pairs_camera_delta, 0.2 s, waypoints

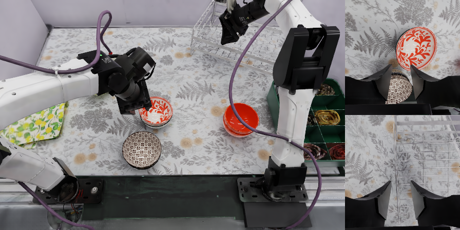R 193 -288 815, -59 9 80, 47 -77 43, 41. L -103 -21 687, 6 10 99, 96 -27 -3, 40. Camera 706, 0 -50 -87

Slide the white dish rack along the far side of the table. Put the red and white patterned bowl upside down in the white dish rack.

R: position x=-4 y=+2 z=-2 rotation rx=-0.4 ry=-2.4 rz=-0.3 grip=-1 | L: position x=+0 y=-6 z=-4 rotation rx=+0.9 ry=-0.8 rz=-0.3 grip=-1
